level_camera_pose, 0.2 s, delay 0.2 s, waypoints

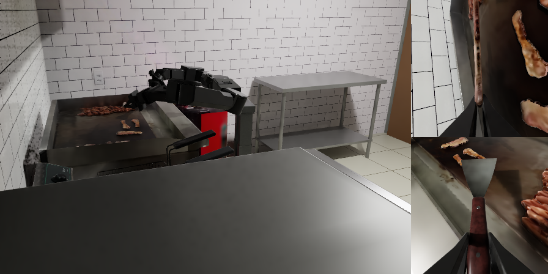R -333 520 2228, -27 60 -75, -92 7 39, 24. L -415 495 1832, -84 43 33, 44 90 -5, 6. Base. Camera 995, 0 34 94, 100 0 0
R417630807473560425408507539024 L396624708416543533544590495006 B500500500

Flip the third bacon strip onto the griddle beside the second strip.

R417630812472556422408506538000 L397623709417546531546588494000 B500500499
